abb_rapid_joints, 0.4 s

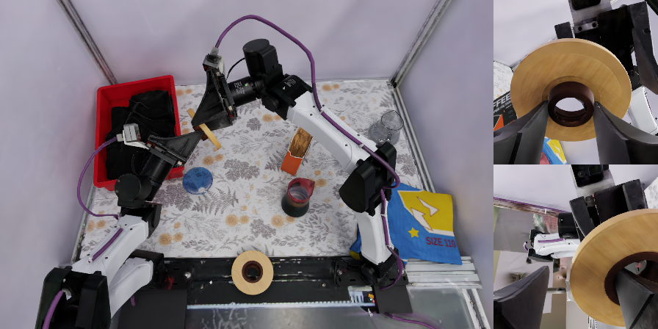R joints 39 122 124 -21 -67 53, 281 142 372, -30 95 -12, 36 0 -93, 67. L joints -10 58 18 64 23 -74, 287 159 321, 76 -53 37, -53 -18 83, 45. Camera -110 27 892, 48 1 -88, -1 -100 -2
T_ROB_R: MoveAbsJ [38.9,121.7,123.6,-20.9,-67.4,52.9], vmax, fine, tool0;
T_ROB_R: g_MoveTo 66.7;
T_ROB_L: MoveAbsJ [-10.3,58.3,17.6,64.3,22.8,-74.5], vmax, fine, tool0;
T_ROB_L: g_MoveTo 44.7;

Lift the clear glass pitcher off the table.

T_ROB_R: MoveAbsJ [32.2,122.3,128.3,-32.5,-69.6,45.4], vmax, fine, tool0;
T_ROB_R: g_MoveTo 67.2;
T_ROB_L: MoveAbsJ [-9.9,58.5,17.7,64.8,22.8,-73.8], vmax, fine, tool0;
T_ROB_L: g_MoveTo 0.0;
